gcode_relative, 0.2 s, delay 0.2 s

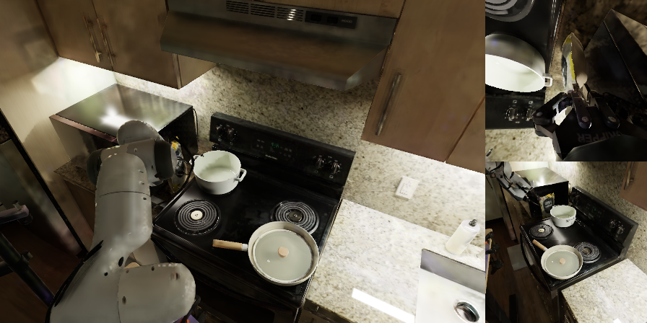R 549 643 187, 57 30 -76, -46 89 0, 19. Camera -57 -325 1097, 60 47 -65, 62 -78 0

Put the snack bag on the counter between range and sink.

G91 G1 X-3.9 Y0.0 Z32.5 A0.0 B0.0 C0.0 S0.0
